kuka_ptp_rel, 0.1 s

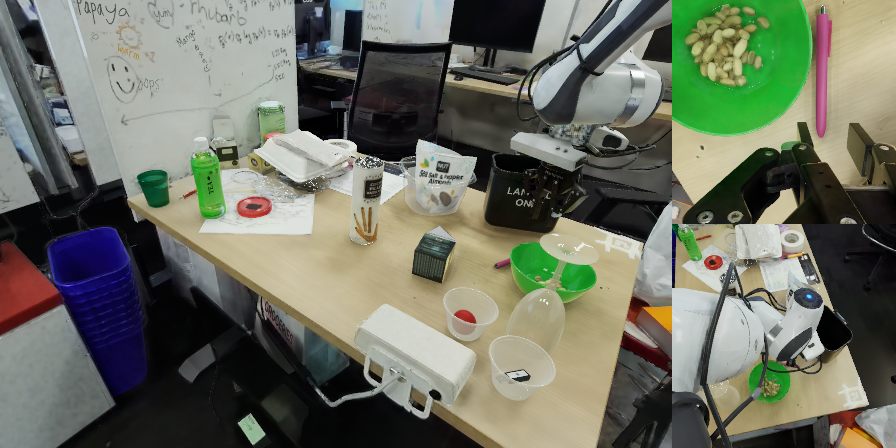R joints -15 33 -14 -116 17 143 61, 515 -278 112, -2 7 -100, 97 -23 -4, 33. Camera 258 521 527, 65 -55 -53, -63 -77 2

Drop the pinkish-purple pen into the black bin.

PTP_REL {A1 -0.22, A2 0.26, A3 0.00, A4 0.28, A5 -0.01, A6 -0.08, A7 -0.41}
GRIP(33.6)
